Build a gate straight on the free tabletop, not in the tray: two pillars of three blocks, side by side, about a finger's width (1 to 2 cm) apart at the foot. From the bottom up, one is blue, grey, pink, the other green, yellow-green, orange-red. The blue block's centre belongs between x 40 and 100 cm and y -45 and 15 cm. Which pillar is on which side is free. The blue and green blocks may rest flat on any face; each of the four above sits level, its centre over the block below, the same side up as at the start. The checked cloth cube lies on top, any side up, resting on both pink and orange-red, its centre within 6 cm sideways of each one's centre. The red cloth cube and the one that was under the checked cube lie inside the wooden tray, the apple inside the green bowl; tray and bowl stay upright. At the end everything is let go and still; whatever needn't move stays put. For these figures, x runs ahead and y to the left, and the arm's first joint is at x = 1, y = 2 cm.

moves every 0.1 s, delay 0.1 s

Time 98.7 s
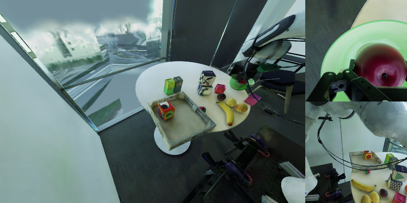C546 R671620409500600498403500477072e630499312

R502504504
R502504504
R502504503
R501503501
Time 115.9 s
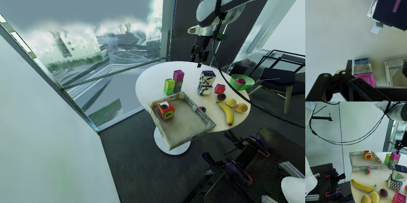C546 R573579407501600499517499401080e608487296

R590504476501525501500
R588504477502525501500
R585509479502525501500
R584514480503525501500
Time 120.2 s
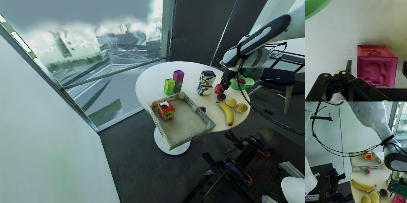C546 R628624397500600500463500407080e620488303

R500503504
R500503501
R501502500
hold
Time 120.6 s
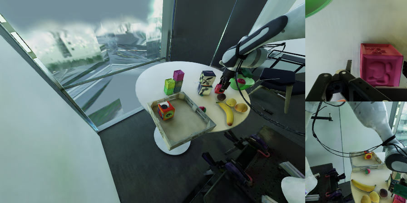C546 R628624399500600500464500407080e620489304

hold
R500498499
R500498498
R500498498
R500499498
R500499498
R500499498
R500499498
R500498499
R500498499
hold
R499498499500500500460
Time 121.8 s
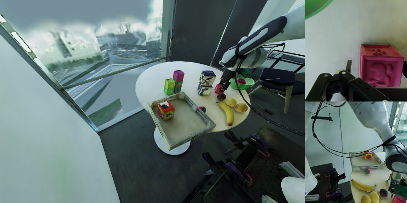C546 R628625399500600500464500407080e620490304

R499498499500500500460
R499499499500500500460
R499499499500500500460
R499499499500500500460
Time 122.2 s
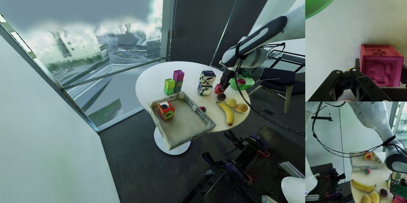C546 R628624399500600500464500407054e620490304

R500501499500500499460
R500501499500500499460
R500501499500500499460
hold
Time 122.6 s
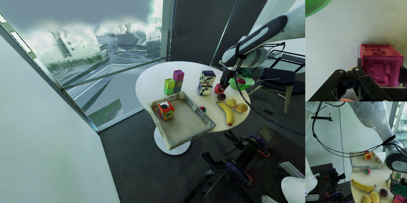C546 R628624399500600500464500407050e620490304

R502501499
R502501499
R502501499
R501497499
R500493499
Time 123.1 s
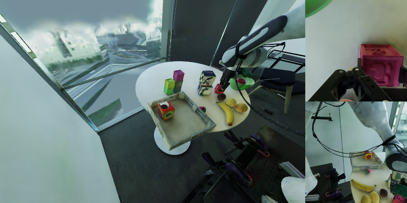C546 R628624398500600500464500407050e620489303

R500485500
R500477499
R500459499
R500445499
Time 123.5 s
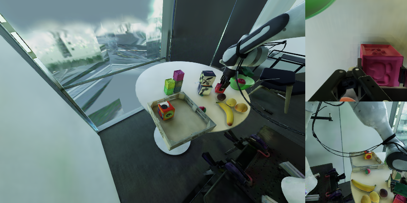C546 R628622399500600500464500407050e620488302

R499426499
R499412498
R496404498
R493401499
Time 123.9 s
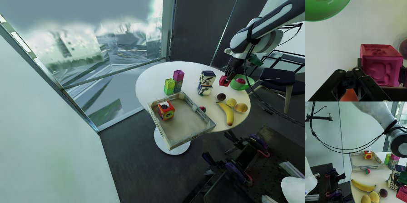C546 R628602399500600499464499407050e622481294

R473412499501497500490
R455425499501493500490
R433449500501489499490
R418469501500486499490
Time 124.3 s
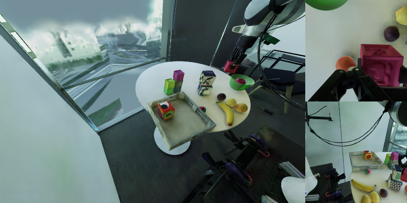C546 R621576397499600500468500405050e623473284

R411485502500484498490
R410492503500482498490
R411495506500481498490
R412496509500481498490
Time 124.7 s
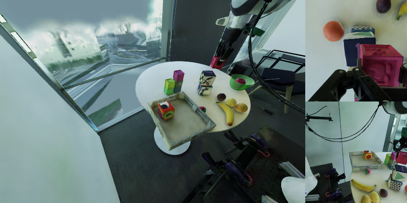C546 R593569395498600500485500401050e618473282

R412496511501480498490
R412496512501479498490
R411496512501479499490
R410496513500479499490
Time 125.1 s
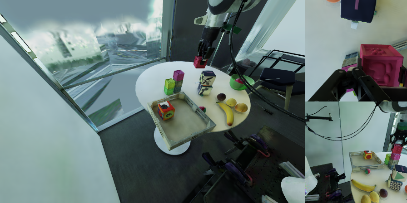C546 R566567394499600500504500400050e610477285

R409500514500480499490
R409504515500481499490
R422523518501484499490
R435540519501486499490
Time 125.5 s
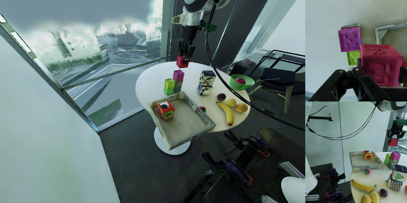C546 R539566393500600499522500403050e601485291

R461555521501490500490
R481561520500494500490
R495557521501496501490
R501550520502497502490
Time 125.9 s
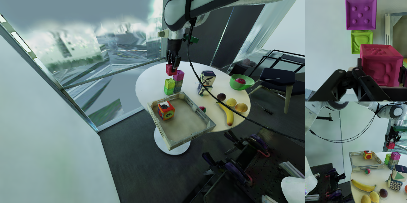C546 R527581394502600498530498405050e593496297

R502537517502498502490
R502529513502498502490
R501520510501498502490
R500514508501498502490
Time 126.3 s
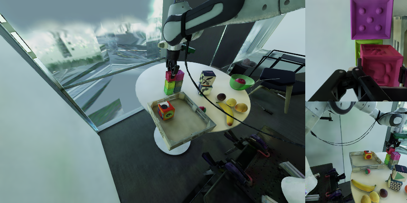C546 R529593397502600499530498405050e592501300

R499509508501498502490
R498506508502498502490
R498504508502498502490
R498504507502498502490
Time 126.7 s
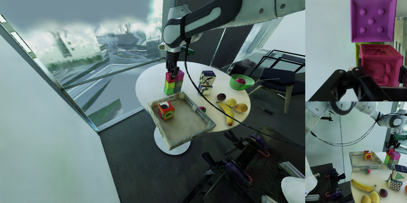C546 R529595397502600499530498405050e592502300

R499504507501498502490
R499504507501498502490
R499504506501498502490
R499504504
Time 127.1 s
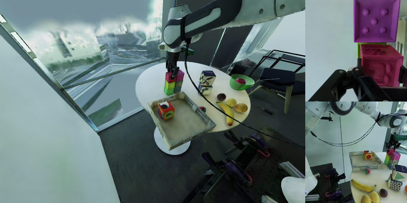C546 R529595398501600500531499405050e592502300

R499502502
hold
hold
hold
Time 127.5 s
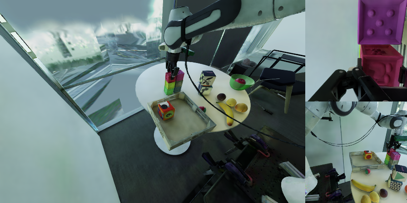C546 R529596399500600500532500405050e592502301

hold
hold
hold
R501499500500500500537
R501499500500500500537
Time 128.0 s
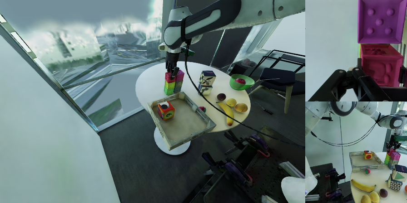C546 R528596399500600500532500405050e592502301

R500499500500500500537
R500499499500500500530
R500499499500500500520
R500499499500500500510
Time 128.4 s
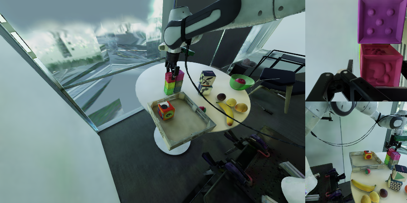C546 R528596399500600500532500405081e592502301

hold
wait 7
R501492499
R501484499
R503470499
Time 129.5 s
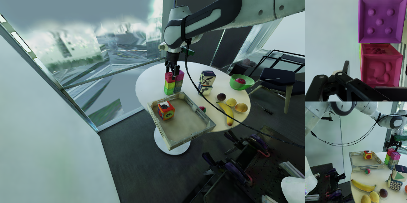C546 R528595399500600500532501405087e592502301

R507458498
R528453499498504500500
R548453500498507502500
R574465501497512504500
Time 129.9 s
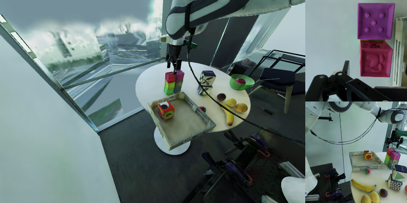C546 R530584399499600501531502405087e595497299

R591477498496515505500
R599487495496518508500
R599493493497520509500
R596495491498520510500
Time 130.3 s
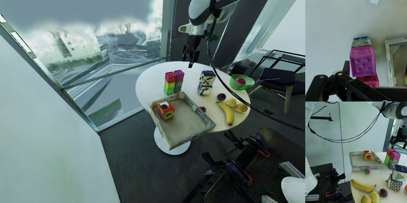C546 R557576402495600500517501401087e606486295

R594496491499520510500
R585501491500517509500
R578507493500515509500
R551514494500510507500
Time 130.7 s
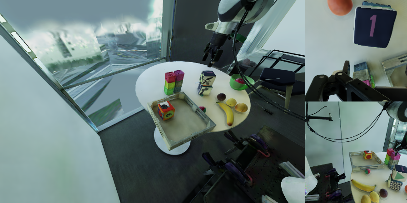C546 R587576402488599500498500400087e617478289

R528520496500507505500
R507515498501504504500
R496509500501502503500
R493502502501501503500
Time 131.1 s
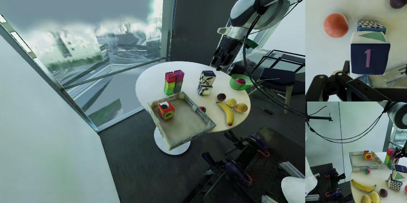C546 R599581399485599501491499400087e622475287

R494498504
R494497504
R495497505
R496497504
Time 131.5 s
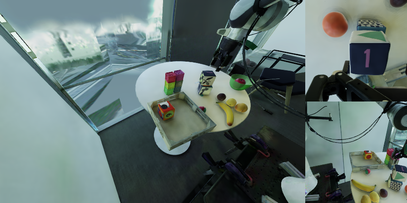C546 R598582399484599501490499400087e622475287

R498498503
R499498502
R500499502
R500499502
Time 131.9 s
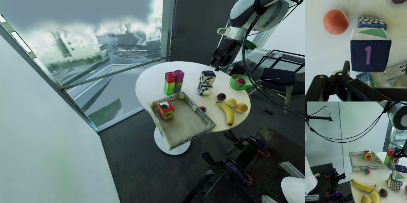C546 R597581400482598502490500401087e622475287

R501500502
R501500502
hold
hold
hold
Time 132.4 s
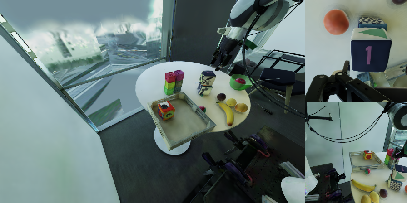C546 R597581400482598502490500401087e621476288

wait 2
R499509502
R499517504
R497528505
R496537507
R494539506
R494537505
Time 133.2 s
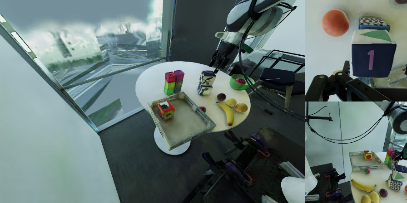C546 R597587401483598501490500401087e621477290

R494531503
R494525502
R495516502
R496509501
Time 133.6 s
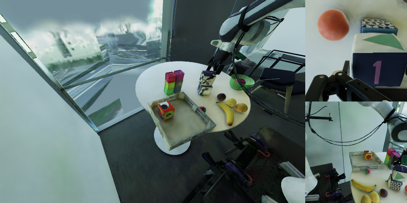C546 R595596402483599501490499401087e619481294

R497504501
R498501501
R498501501
R498501500
R498501500
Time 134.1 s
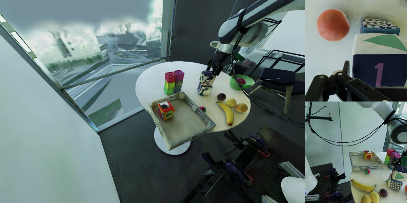C546 R595598402483599501490500401087e619481295

hold
hold
R502502499
R502502499
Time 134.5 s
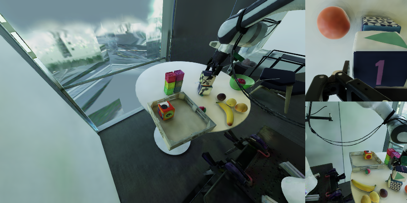C546 R594598402483598502490500400087e619481295

R502501499
hold
hold
hold
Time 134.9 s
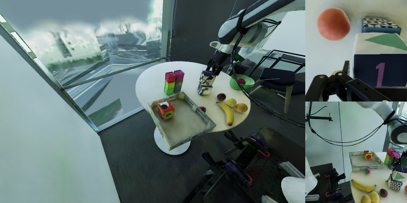C546 R595598402483598502490500401087e619481295

R500500499500500500460
R500499499500500500460
R500499499500500500460
R500499499500500500460
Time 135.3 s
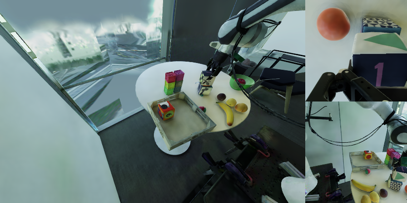C546 R595598402483598502490500401072e619481295

R500499499500500500460
R500499499500500500460
R500499499500500500460
hold
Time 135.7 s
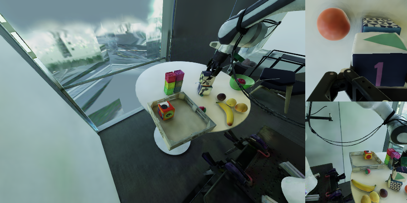C546 R595598402483598502490500401070e619481295

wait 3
R500494499
R500489499
R500482499
R500476498
R499462497
R499450496
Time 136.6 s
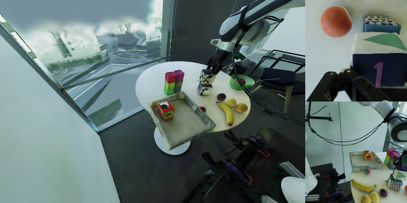C546 R594594403482598503490501401070e619480293

R489439497498508498490
R480432499498516498490
R459438500498529497490
R443447500498539497490
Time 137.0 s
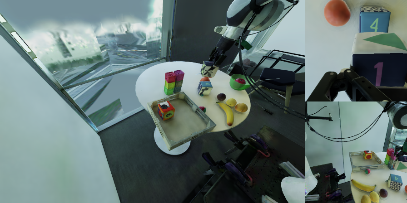C546 R590578402480598505482501402070e620476287

R429463500497548496490
R424475501497552496490
R446487503498540496490
R445490506498541496490
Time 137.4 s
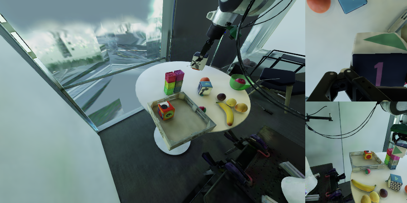C546 R568565400483598511443499418069e615474282

R441491511499546496490
R433496514499546496490
R426502513499542496490
R444520514499530495490
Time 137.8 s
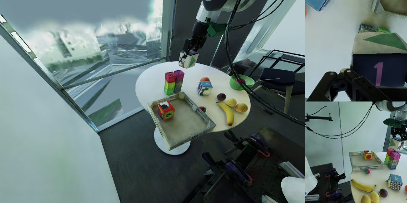C546 R548562399487598515415496448069e608476282

R466534516500519495490
R488538517500511494490
R500534518501507495490
R503524517502505496490
